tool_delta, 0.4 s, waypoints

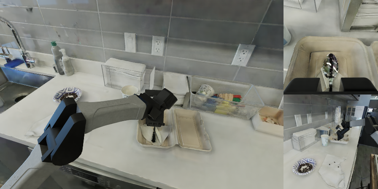R 70 540 462, 11 74 66, 99 -4 -12, 5. Camera 564, 1 62 79, 100 -2 0

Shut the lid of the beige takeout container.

R500500500500500500515
